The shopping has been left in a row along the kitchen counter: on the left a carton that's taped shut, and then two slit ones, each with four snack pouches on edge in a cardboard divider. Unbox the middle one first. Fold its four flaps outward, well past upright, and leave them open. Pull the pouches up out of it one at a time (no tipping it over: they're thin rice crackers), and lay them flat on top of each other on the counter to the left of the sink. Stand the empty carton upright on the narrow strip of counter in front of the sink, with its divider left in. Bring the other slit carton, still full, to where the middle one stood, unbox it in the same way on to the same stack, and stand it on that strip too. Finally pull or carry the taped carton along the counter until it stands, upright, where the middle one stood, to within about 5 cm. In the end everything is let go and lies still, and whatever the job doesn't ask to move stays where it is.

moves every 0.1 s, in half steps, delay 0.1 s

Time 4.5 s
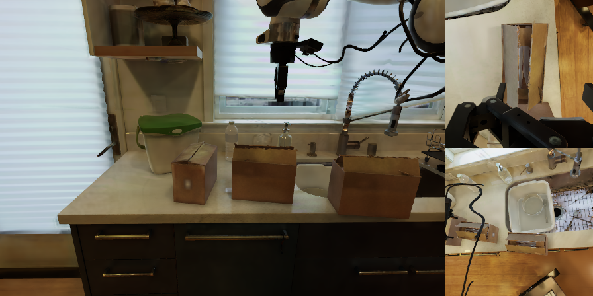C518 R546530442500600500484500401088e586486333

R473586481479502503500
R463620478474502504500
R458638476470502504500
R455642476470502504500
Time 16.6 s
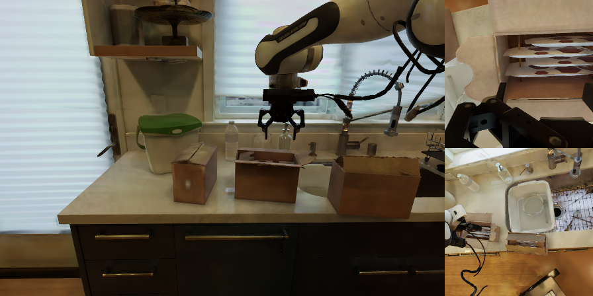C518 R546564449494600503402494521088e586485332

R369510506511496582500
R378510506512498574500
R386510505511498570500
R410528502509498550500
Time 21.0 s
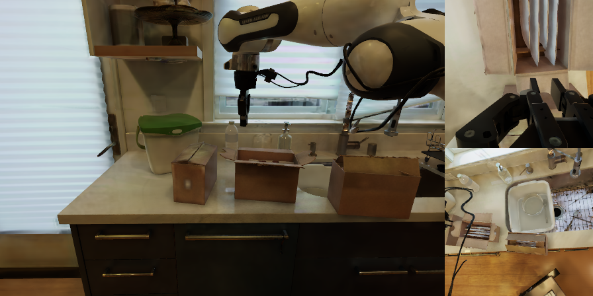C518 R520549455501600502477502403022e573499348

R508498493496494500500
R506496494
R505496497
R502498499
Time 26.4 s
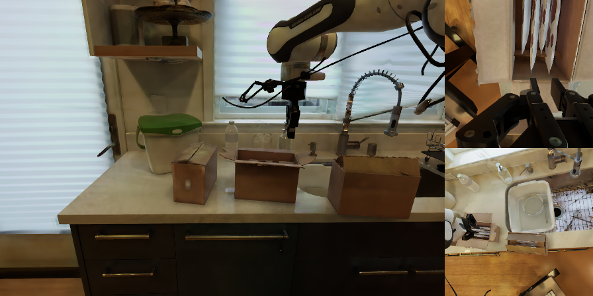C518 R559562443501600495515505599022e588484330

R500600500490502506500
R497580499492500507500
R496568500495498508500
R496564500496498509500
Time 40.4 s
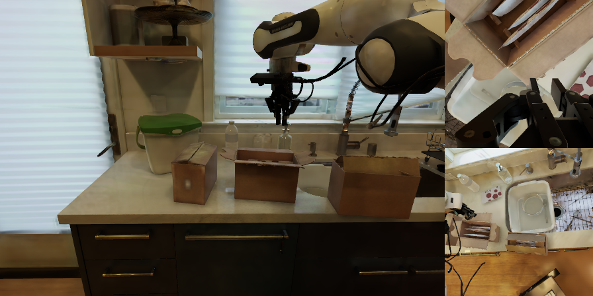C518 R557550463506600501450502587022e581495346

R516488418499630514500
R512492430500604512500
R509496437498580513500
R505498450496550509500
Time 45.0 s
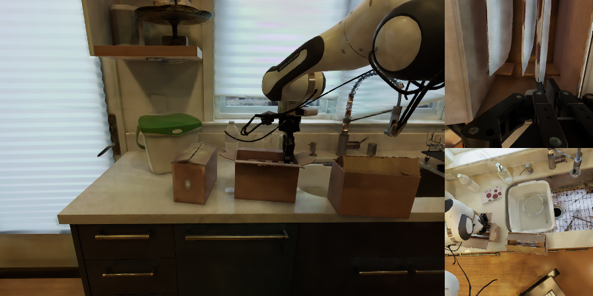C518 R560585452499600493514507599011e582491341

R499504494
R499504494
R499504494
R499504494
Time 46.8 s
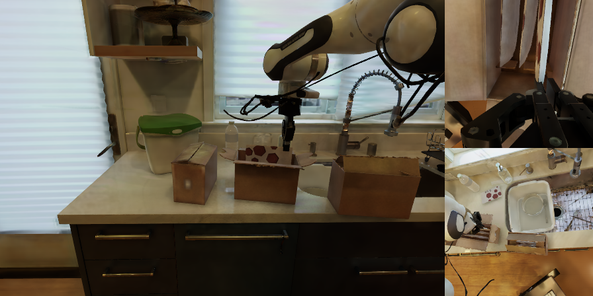C518 R556565450496600492512508599011e584489338

R509346523508480490490
R511386538508446490490
R510420552507416489490
R509454567507392489490
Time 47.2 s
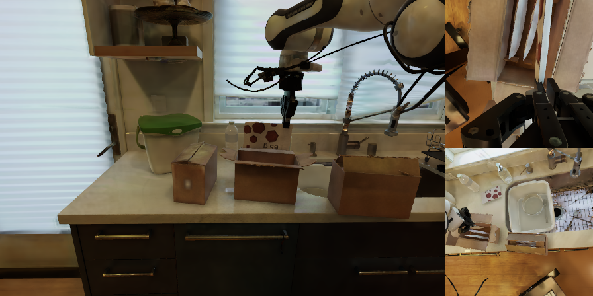C518 R555547450495600494491506599011e585489339

R508474577506380487490
R506488580506374487490
R507490582508372486490
R506490580508370486490
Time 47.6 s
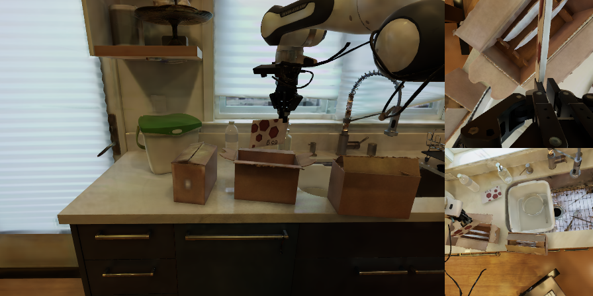C518 R554547457498600494434503575011e583493345

R508488579509370483490
R506488580510370482490
R506490580512370481490
R505494583514370480490
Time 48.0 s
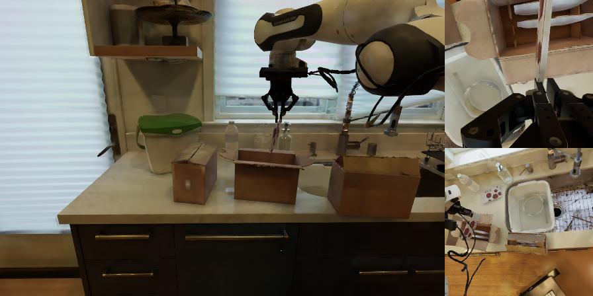C518 R552549465502600498402503518011e582499352

R505494586515370479490
R503496591520370479490
R502496592523370479490
R503498591524370478490
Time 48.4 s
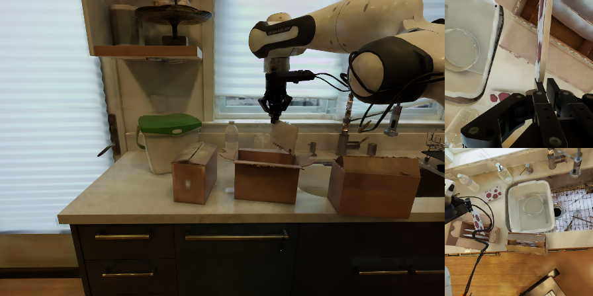C518 R550551474506600507412508453011e581502355

R503502587526370477490
R502510585529372478490
R499518584530372480490
R496528584533378481490
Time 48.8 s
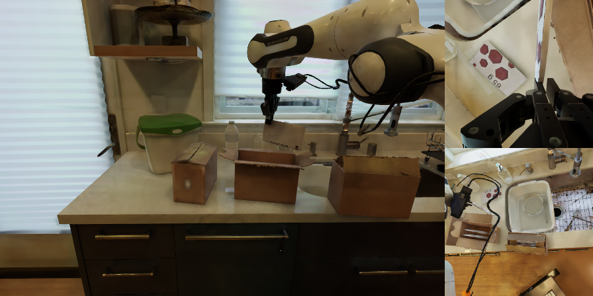C518 R548554484502598520453519414011e582503356

R495534582534382482490
R486554585538392486490
R475572592540398493490
R470582590538414498490
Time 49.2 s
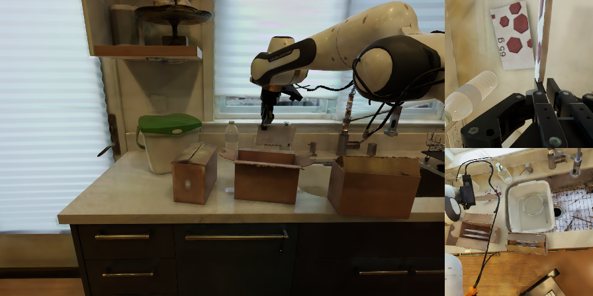C518 R543565496489593535516536408011e585504359

R469588588537428504490
R477570579531448505490
R483550569525462503490
R494518552518476503490
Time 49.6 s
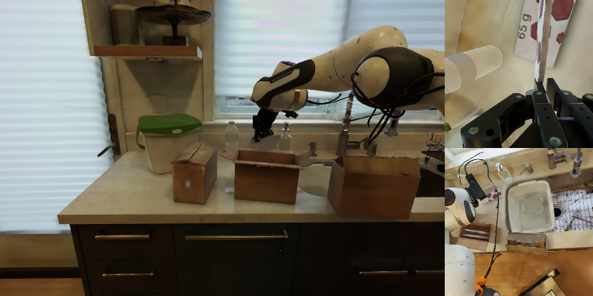C518 R538580504475588541542548423011e588509364

R499494540514488501490
R503480536510494501490
R505474532510498501490
R507476531507498500490
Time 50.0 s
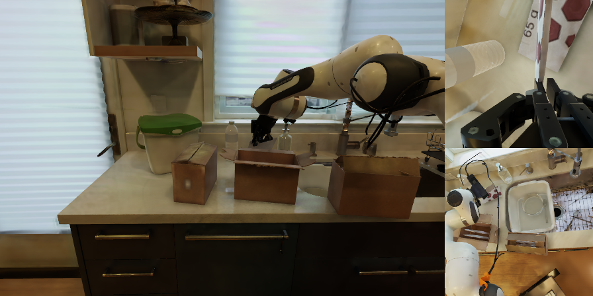C518 R537582505472586542545550426011e589511366

R509478530507498500490
R507482528507500500490
R506490522
R501498513
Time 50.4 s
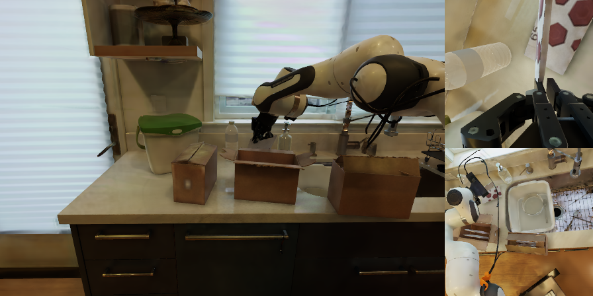C518 R538579508472585544546553428011e589512366

R498502508
R498502504
hold
hold
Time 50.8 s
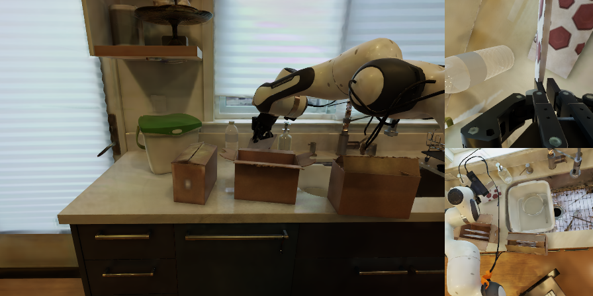C518 R538579509471585545545553428011e589513367

R498498497
R498498497
hold
R503498498
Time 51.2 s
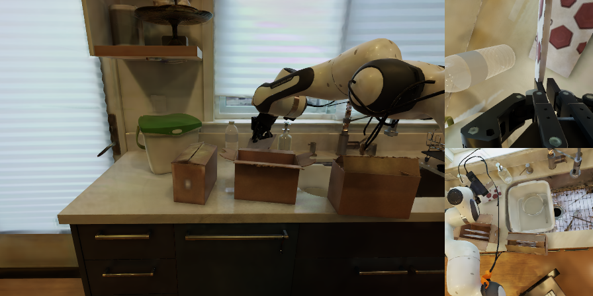C518 R537579509471585545546553429011e589513367

R505498497
R505498497
R503498498
R502498496
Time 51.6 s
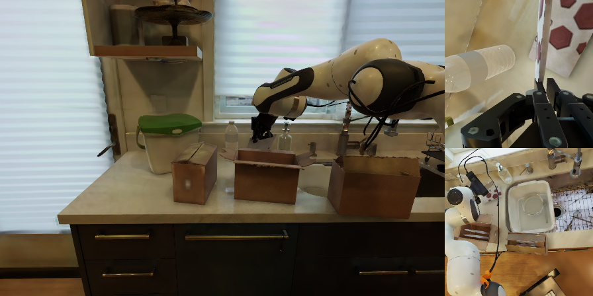C518 R538579510471585545546553429011e589513367

R501498497
R501498497
R505516497
R511534498
R511550498
R509560499
R507560500
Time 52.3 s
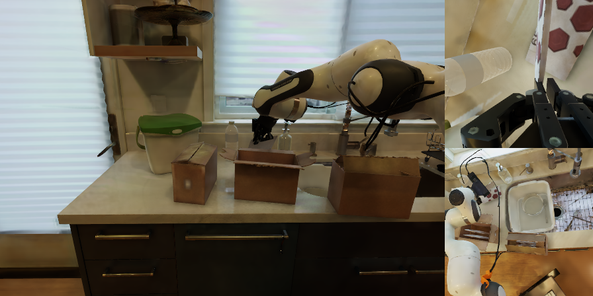C518 R539583509472585545545553428011e589513367

R504556502
R504540502
R501526502
R501516502500498500517
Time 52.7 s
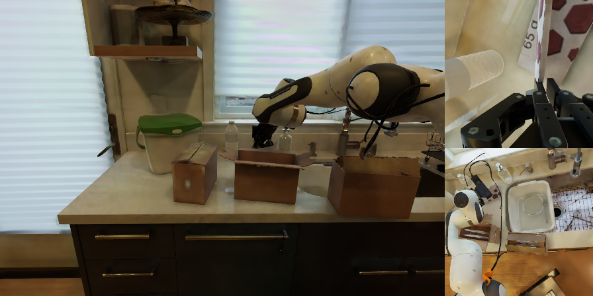C518 R539589509473585545545553428011e589515368

R501510502500498500517
R501510502500498500517
R501510502500498500508
R506522494
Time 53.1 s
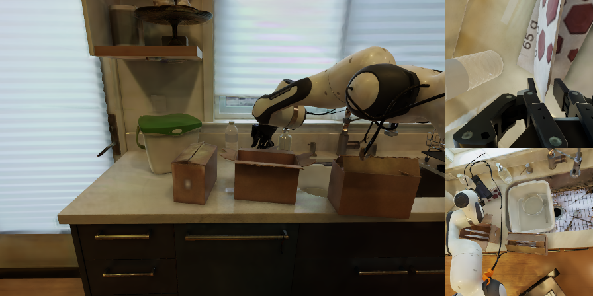C518 R539589509473585545545553428028e589515368

R512532486
R516542476
R517544469
R514544466
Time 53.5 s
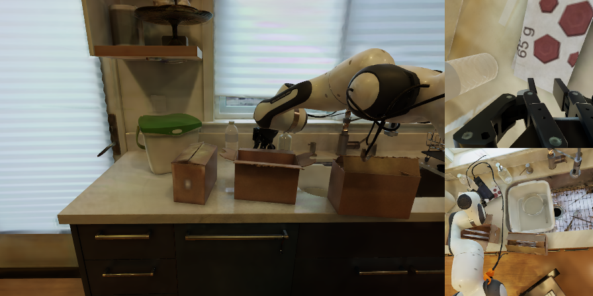C518 R542595509473585546546553428028e589515368

R512540462
R502530473
R494524485
R484512500
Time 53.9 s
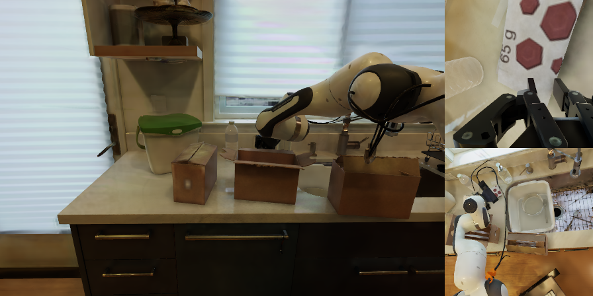C518 R544601506473585545546553428028e590515369

R476508514
R472508524
R468510533
R482506513
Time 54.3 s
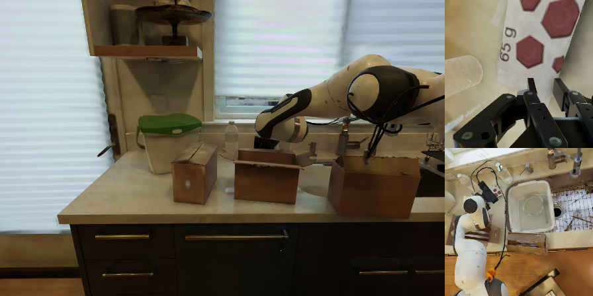C518 R542602507473585546546553429028e590516369

R499500491
R515486470
R524474458
R528436446
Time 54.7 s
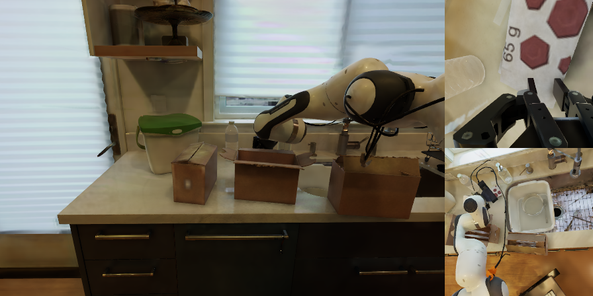C518 R542602508473584546545554429028e590516369

R526402438
R521370422487518501500
R515354405477538500500
R512360391463564496500
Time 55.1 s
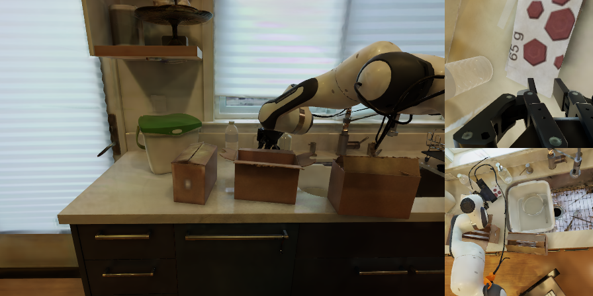C518 R545587503474585546540553425028e590507363

R508372385458582492500
R507394391455596492500
R508410404458602492500
R508426420465608495495
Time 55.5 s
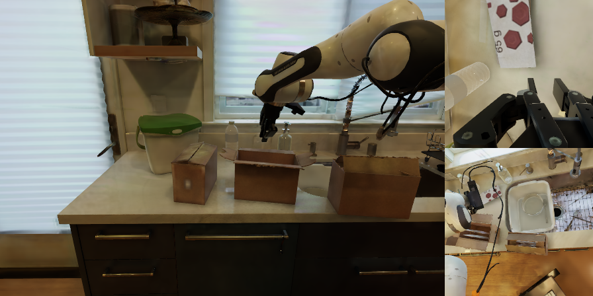C518 R544569487491594533505534406028e586498353

R509434434469612495495
R508444439474622499500
R503448442477632500500
R500458449482638501500
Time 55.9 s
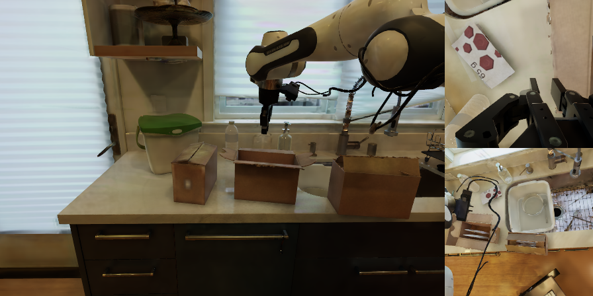C518 R543559475502598518452517414022e582497350

R493466453485642502500
R489474455489642504500
R484478454491644505500
R482480450494644506500
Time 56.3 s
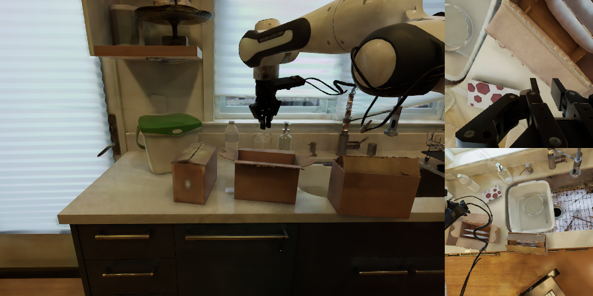C518 R542555468507599508411510456022e579499351

R482480446496644505500
R482482443496644505500
R485480437496646505500
R489480430498646504500
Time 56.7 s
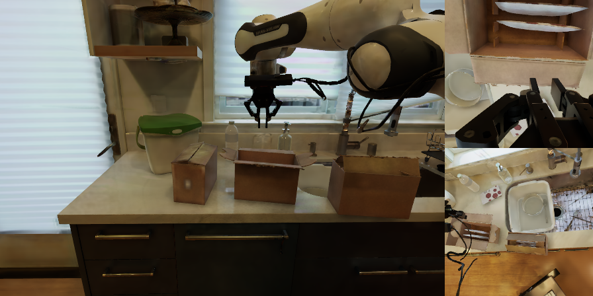C518 R537553462505600501406504533022e577498349

R492480423498646504500
R492482416498644504500
R491486415499644505500
R493488418500636504500
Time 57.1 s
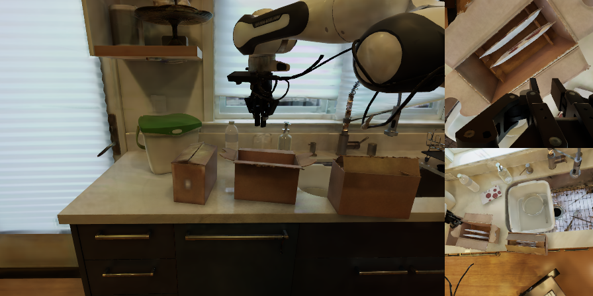C518 R534550454502600500450502586022e577494344

R493492425500626504500
R496496435499602503500
R499498444501580502500
R502500461500552500500
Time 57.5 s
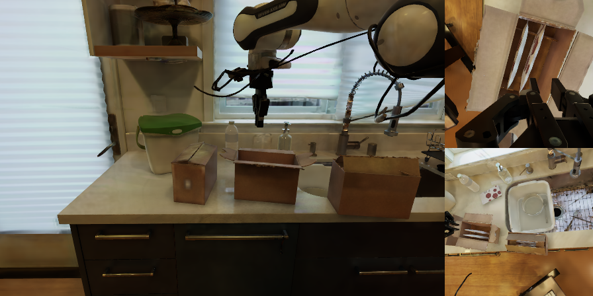C518 R532548446500600499501501600022e579490337

R507500473500532500500
R509500480501518497500
R511500487501512497500
R509500488501508497500
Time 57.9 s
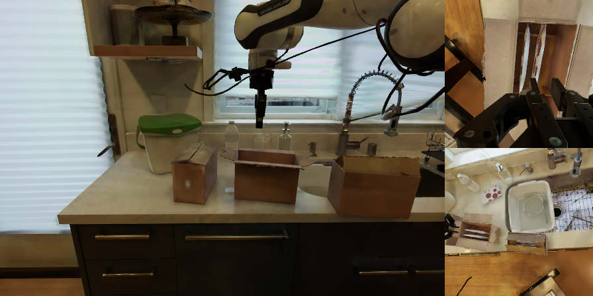C518 R532549444499600499511501599022e580488335

R507498489501508497500
R507496489501506497500
R507496491
R507498496
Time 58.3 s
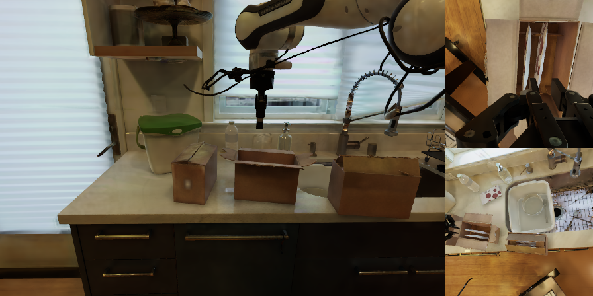C518 R532549443499600499515501599022e581488334

R504500500
hold
hold
hold
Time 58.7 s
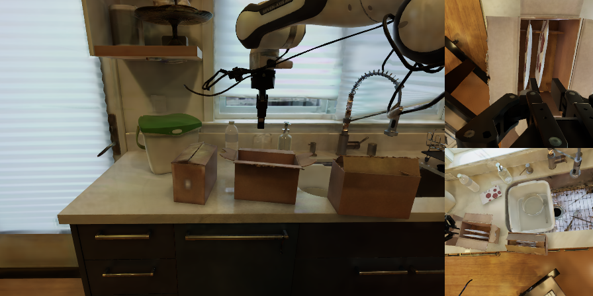C518 R533548442500600499515501599022e581487333

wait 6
R498524501496500500500
R500546500489502502500
R500586496480502505500
R500618496472504507500
R498626497470504509500
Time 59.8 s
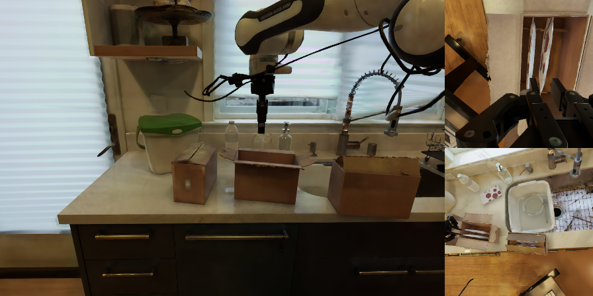C518 R534555442501600495516505599022e580488335

R499620498473504509500
R495600499477502509500
R490580499485500509500
R488566500490498511500
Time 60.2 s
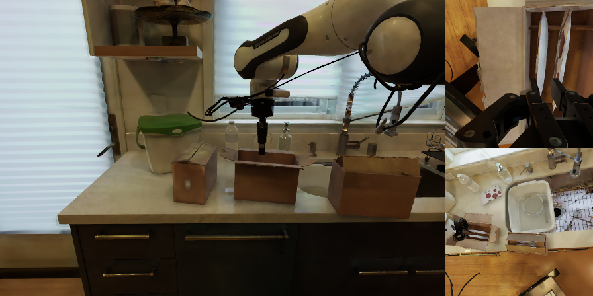C518 R535574441501598482520517596022e576493341

R488562500494498510500
R489556497494498510500
R489552497494498510500
R490536499496498509500
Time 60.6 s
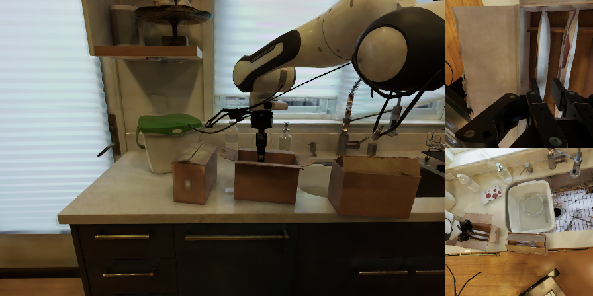C518 R535582441500598481519519596022e575495343

R490522499496498509500
R491510501496498509477
R491504501496500509477
R491504501496500509481
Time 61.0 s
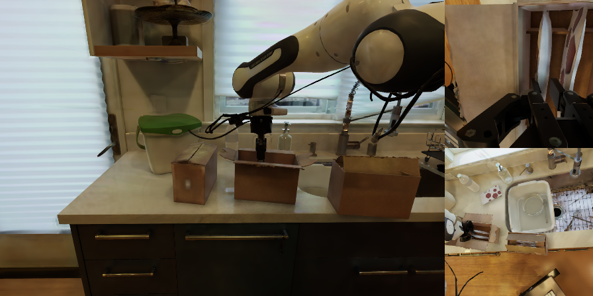C518 R535585441501598481519519596011e575495343

R491504501496500509489
R491504501498498508489
R493504500497498507489
R492504498
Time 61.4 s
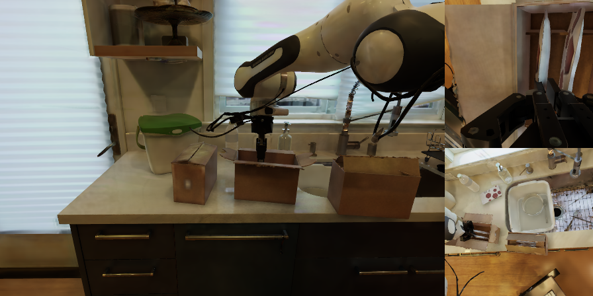C518 R534585441497598480518521596011e575495344

R492504498
R493504497
R495504499
R495504499
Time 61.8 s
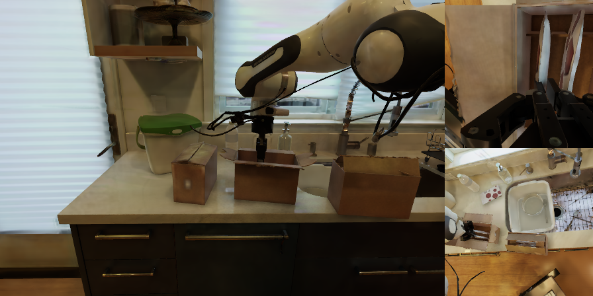C518 R534585441496598479518521596011e575495344

R495504499
R495504499
R496504498
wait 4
R502480503
R504458507
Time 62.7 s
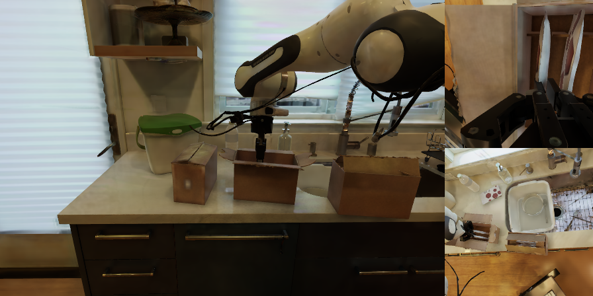C518 R533585441496598479518521596011e575495344

R506432510
R511408514
R518386515505502497490
R523374514510504497490
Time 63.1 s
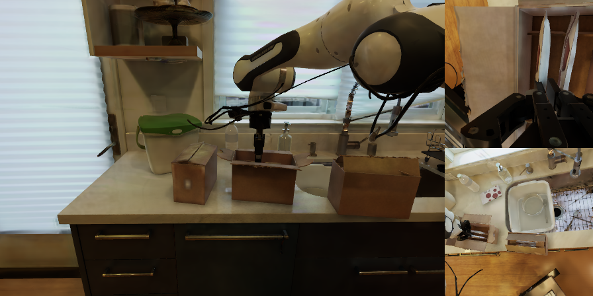C518 R532578442495598478516522596011e575495344

R526350508519504493490
R531326500525506492490
R538328501527492491490
R543340502526480489490
